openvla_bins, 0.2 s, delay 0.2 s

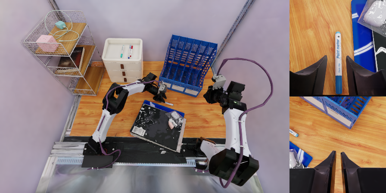R 375 -8 772, -19 -38 91, 97 -21 11, 9. L 150 22 930, 87 47 13, -37 81 -46, 30. Camera 860, -1 -51 -86

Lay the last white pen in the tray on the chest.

128 128 128 128 128 128 24 128 131 131 128 127 128 80
